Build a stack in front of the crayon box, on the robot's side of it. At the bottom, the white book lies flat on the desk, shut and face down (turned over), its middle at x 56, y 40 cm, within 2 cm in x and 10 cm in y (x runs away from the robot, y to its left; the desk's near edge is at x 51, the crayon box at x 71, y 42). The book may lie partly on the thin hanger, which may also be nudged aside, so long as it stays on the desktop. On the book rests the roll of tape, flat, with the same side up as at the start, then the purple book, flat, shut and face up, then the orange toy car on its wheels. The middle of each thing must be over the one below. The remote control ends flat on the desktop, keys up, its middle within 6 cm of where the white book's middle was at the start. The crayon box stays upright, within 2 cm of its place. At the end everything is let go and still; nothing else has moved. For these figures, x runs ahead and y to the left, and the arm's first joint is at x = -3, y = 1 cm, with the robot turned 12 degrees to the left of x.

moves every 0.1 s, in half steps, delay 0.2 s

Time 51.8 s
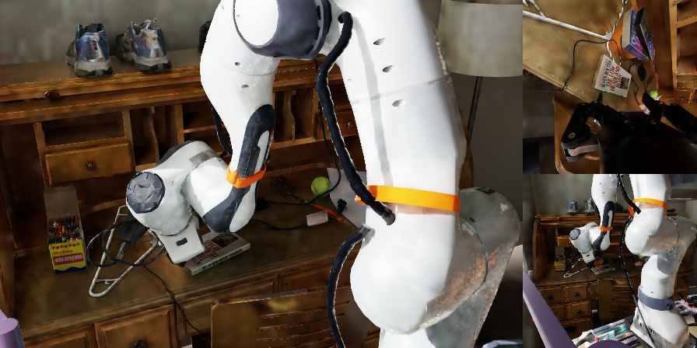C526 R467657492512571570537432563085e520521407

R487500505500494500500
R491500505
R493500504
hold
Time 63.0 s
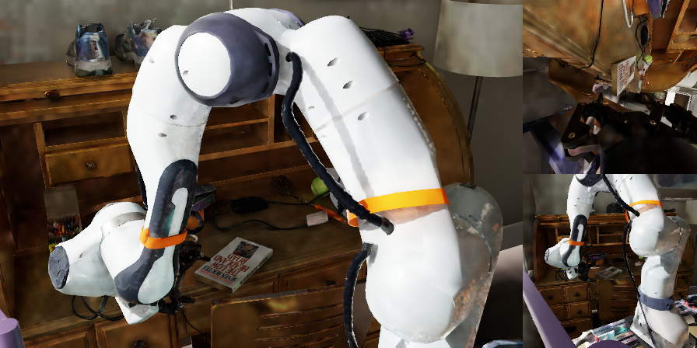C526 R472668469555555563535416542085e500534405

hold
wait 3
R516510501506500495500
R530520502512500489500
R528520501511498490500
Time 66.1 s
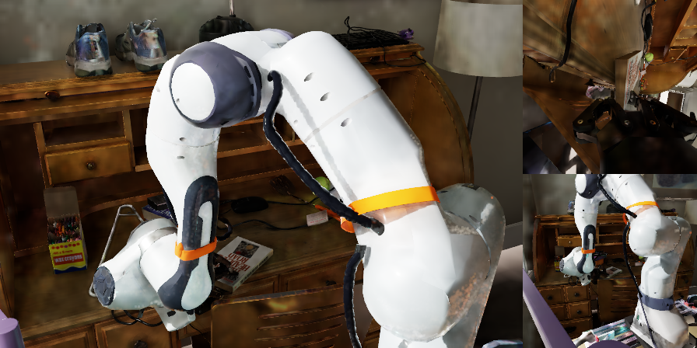C526 R487680482557548566532413536037e498543411

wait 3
R502470499505500493490
R502442499513500486490
R502416499519500484490
R500400496522500482466
R494400492527498491470
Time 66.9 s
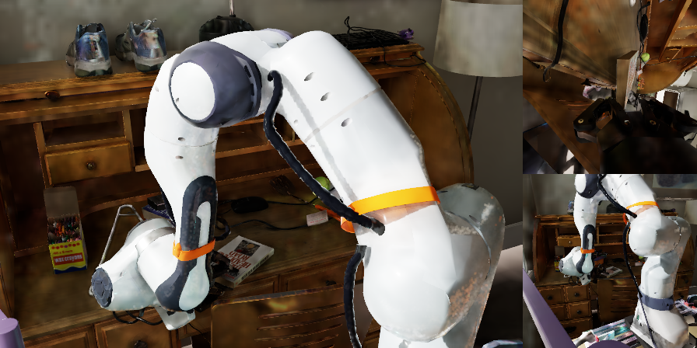C526 R487675483559542568528409532030e498542410

R486404485532496501474
R487432484526496507478
R497448486521496505479
R505460493514498502479
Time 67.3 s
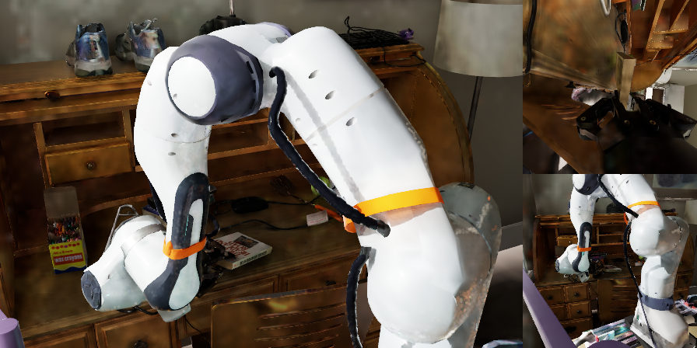C526 R485665482560533573525406522021e497540407

R511466499512498501479
R510466502509498500490
R507466501509498500490
R505470497507498501490
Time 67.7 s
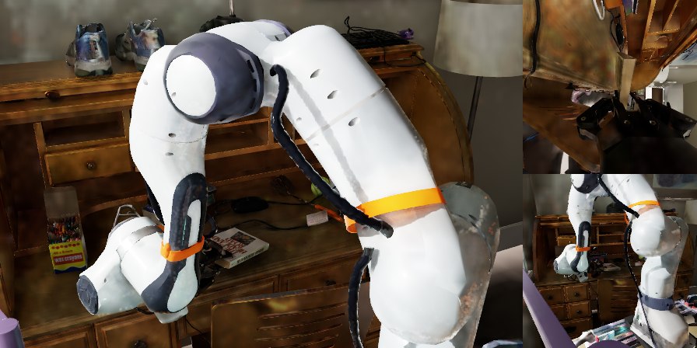C526 R484663482560531574526405520021e497539405

R502478495
R500488496
R499496498
hold
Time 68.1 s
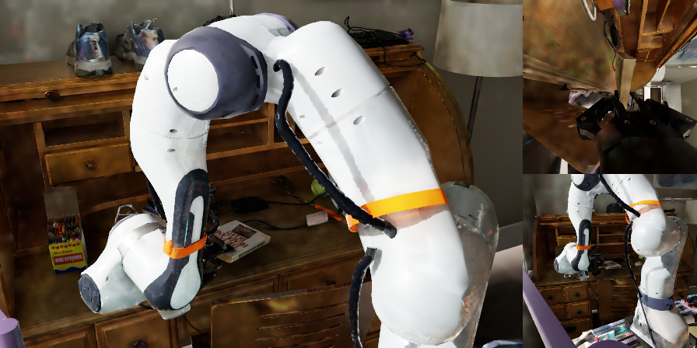C526 R485660481559529575526405517021e497537403

R501504502
R499506503
R499506503
R499506503
R499506503
R498506501
R498506501
R498506501
R487500497510498511490
R478494493521494523490
R469488489530490532490
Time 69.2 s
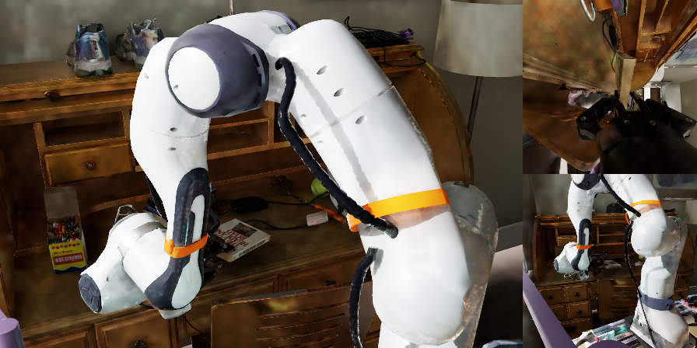C526 R485659481558529576527405515021e498536402

R465484480534488536490
R462480474534488539490
R462474474534488541490
R460470475534488543490
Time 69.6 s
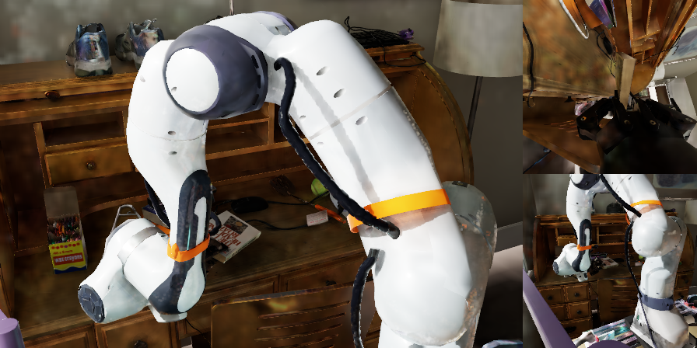C526 R480658480550525583543410502021e497536400

R460468475532488544490
R458468475528488546490
R455470474526488547490
R451470471525486548490
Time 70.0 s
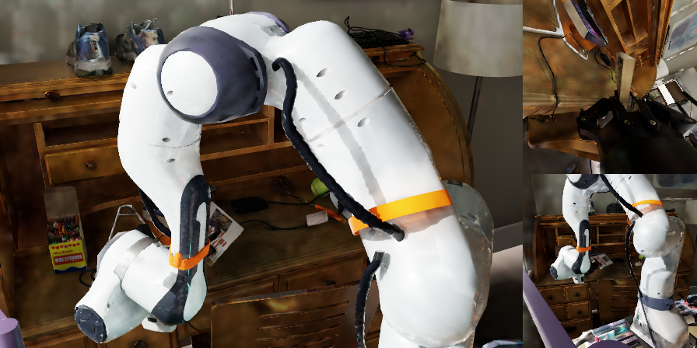C526 R474657478540522589559420493021e495536397

R450472469523486549490
R447476467521486550490
R444478466518486549490
R441478465517484550490
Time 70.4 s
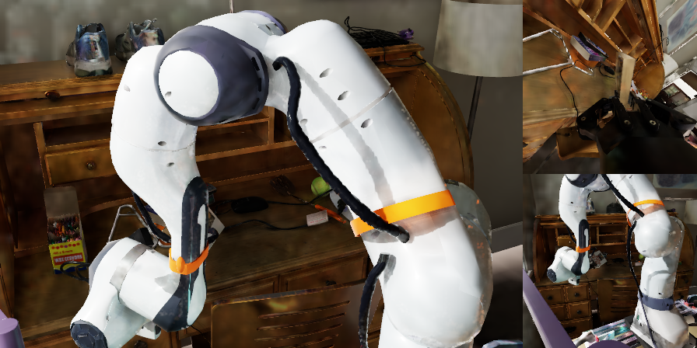C526 R465655475529519594578438489021e495535394

R441480463515484551490
R441480463513484552490
R439482464513484552490
R437484465511484553490
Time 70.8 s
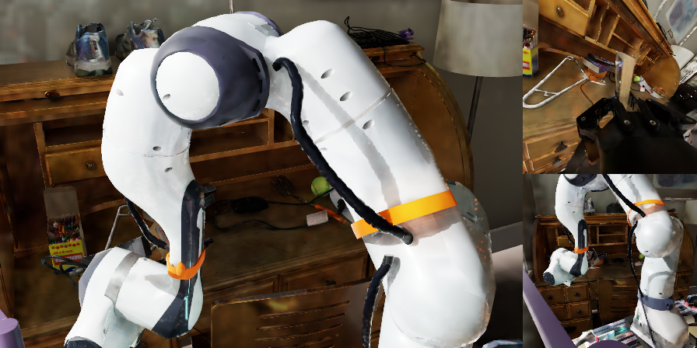C526 R454654470515517597593464492021e493535391

R436488463511484553490
R433492462509484552490
R432498463507484553490
R429504462504484552490
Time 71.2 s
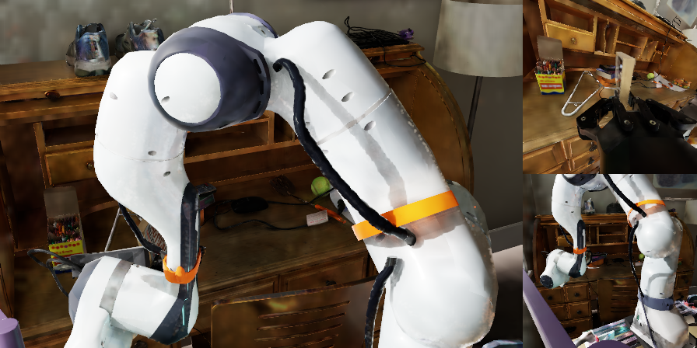C526 R445653466504515599599487498021e493535389

R425508464502484553490
R421512464501484554490
R417516466498484553490
R417518466495484552490
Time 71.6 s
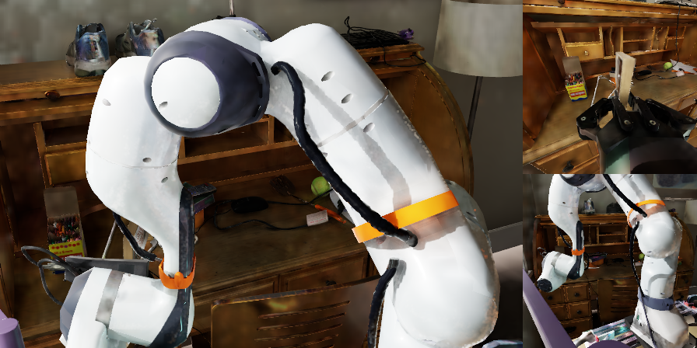C526 R435654460491513599599514508021e491536387

R415520465493484553490
R415522465493484553490
R415524465492484551490
R415524465492484551490
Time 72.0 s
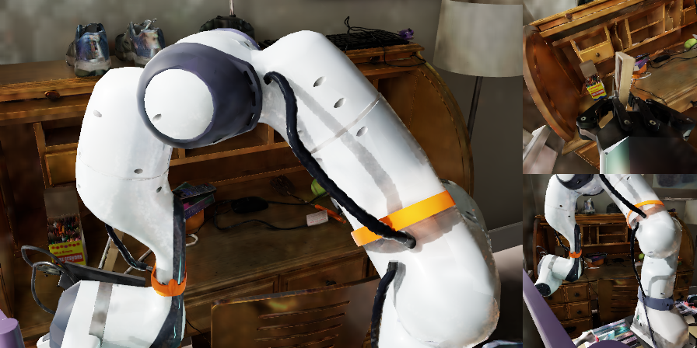C526 R423655455478511597590540516021e489539386

R416526464491484552490
R420526467491484552490
R425528469489484553490
R433532474488486551490
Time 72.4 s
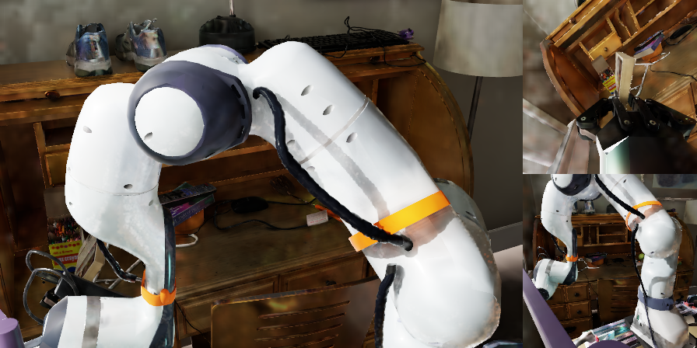C526 R411658449466509594575563521021e486544385

R438536476486488552490
R446540478484488551490
R449542479482490552490
R455546483481490550490
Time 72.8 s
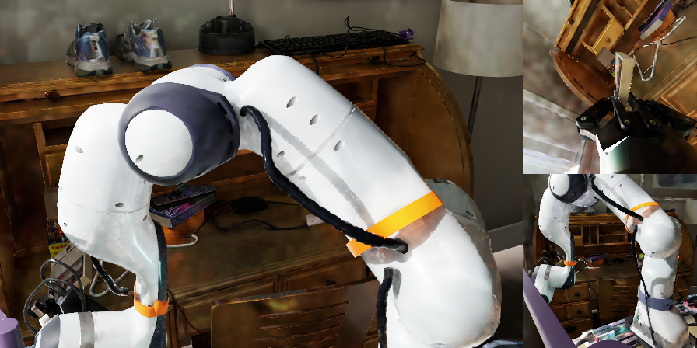C526 R401663445456505589551583521021e482550386

R460546487478490549490
R472536494484494535490
R479534498485496532490
R481530498486496530490
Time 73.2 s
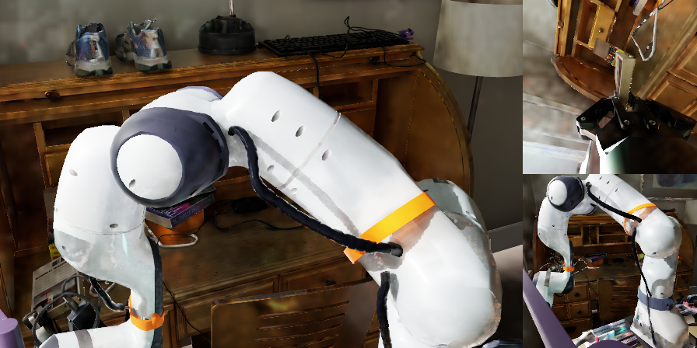C526 R396668442450503586531594515021e480556386

R481530498486496530490
R487524500490498521490
R487522502491500518490
R489520501490500516490
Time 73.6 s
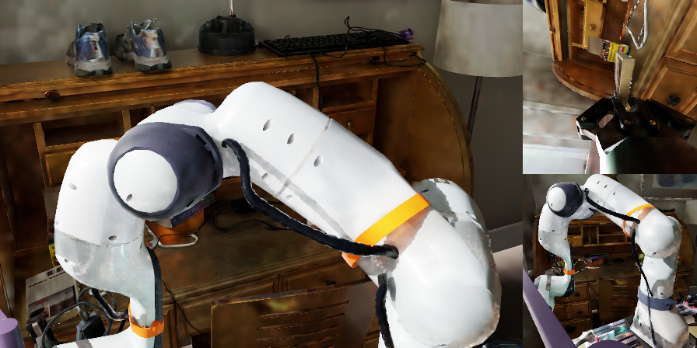C526 R394672441446502584516598509021e479560387

R487520500491498518490
R489522501491498518490
R489522501491498518490
R492520502492500515490
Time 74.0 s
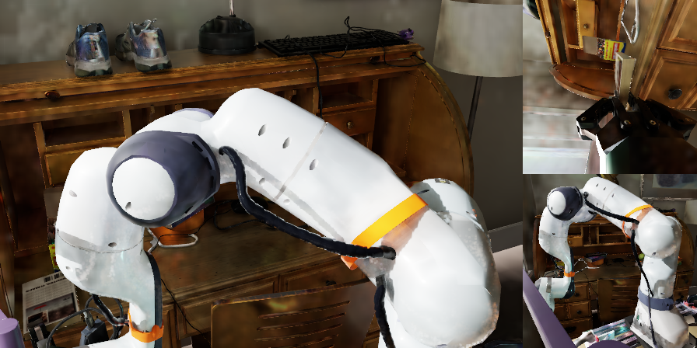C526 R392675440444501583507600503021e478564388

R495514503496500509490
R496508505
R497506504
R497506504
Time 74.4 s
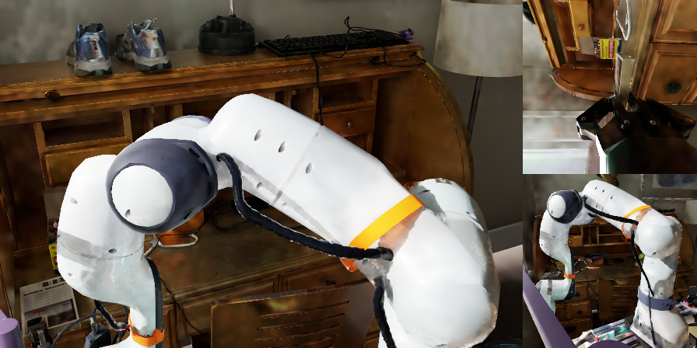C526 R391677440443500582501600500021e477566388

R497506504
R499506503
R499504503
R501504502
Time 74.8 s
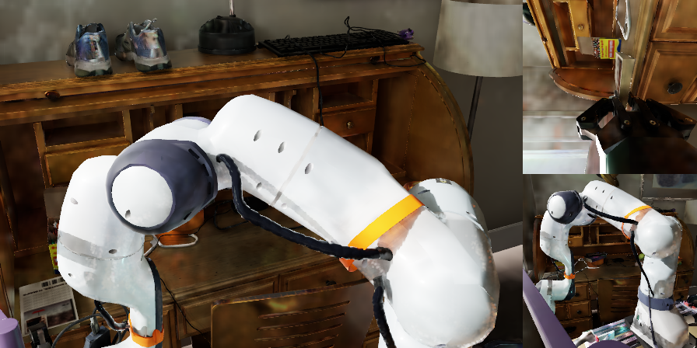C526 R391677440443500582500600500021e477566389

R501504502
hold
hold
hold
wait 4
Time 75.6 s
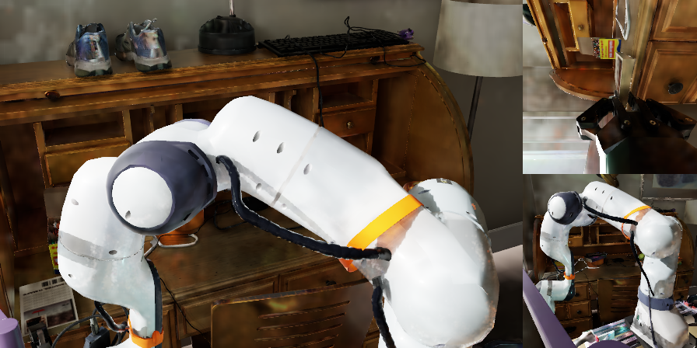C526 R391677440444499583500600500021e477567389

hold
R502502499497500499540
R502502499497500499540
R502502499497500499540
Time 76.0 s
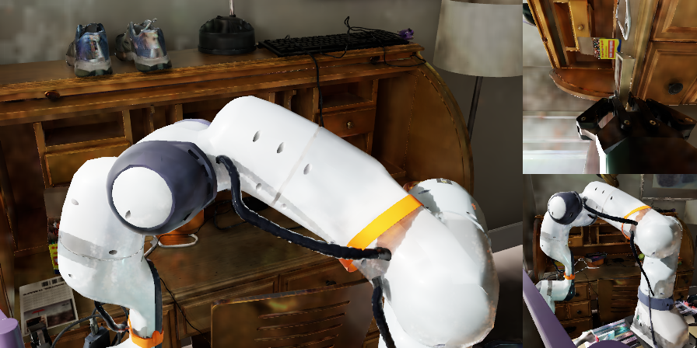C526 R391677441444499583500600501021e477567389

R499498498500500500540
R498496496500500500534
R497496495500500500525
R497496495500500500516
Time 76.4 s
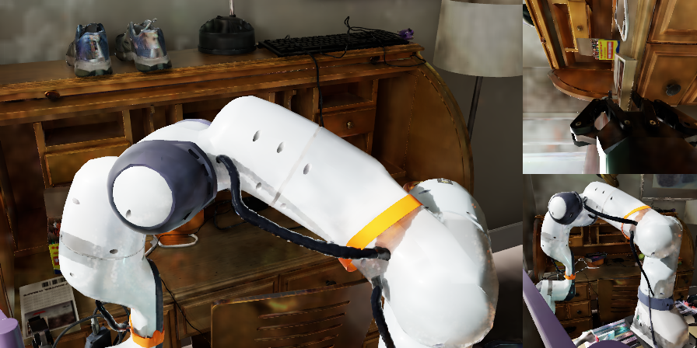C526 R391678441444500583501600500055e478567390

R498496496500500500508
R499496498
R500496500
R500496500
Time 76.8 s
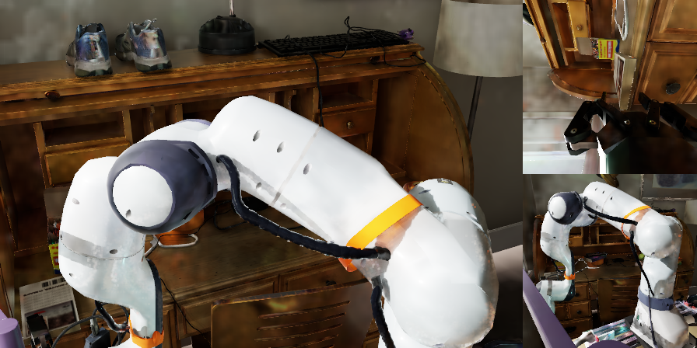C526 R391678440444500583500600500072e477567389

R500496500
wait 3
R517498476
R533498454
R552494435498502501500
R565484424496504505500
R566456448482508509500
R563430474468512512500
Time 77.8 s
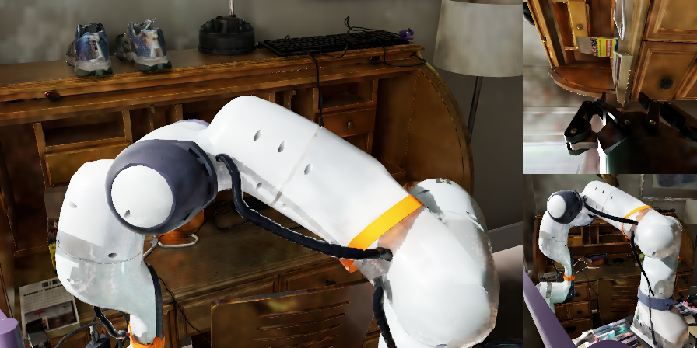C526 R394679433444502583502600499072e478564388

R559408506459516517500
R558398526451518518500
R561406545454522524500
R565416557456528527500
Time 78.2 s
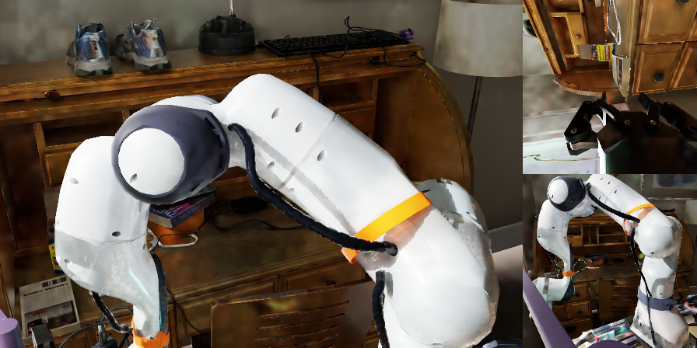C526 R399670429448512585495598483072e482553388

R565436566465532532500
R560452568470536533500
R555466573474538536505
R550474576476540537505
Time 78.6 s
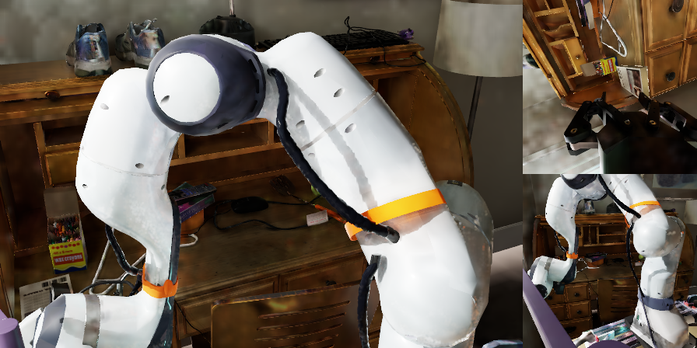C526 R405660438457521588481593468072e490540393

R546478577479542538505
R541478580479542538500
R538480582479544538500
R534480584479544538500
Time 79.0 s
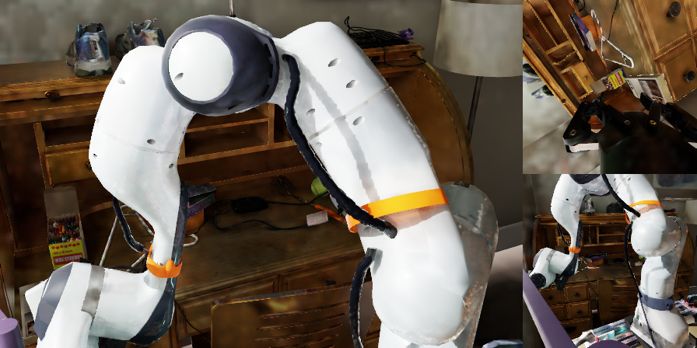C526 R412655449471525592459584464078e495536397

R534480584481544537500
R534480584482544539500
R534482584482544539500
R536484583482544539500
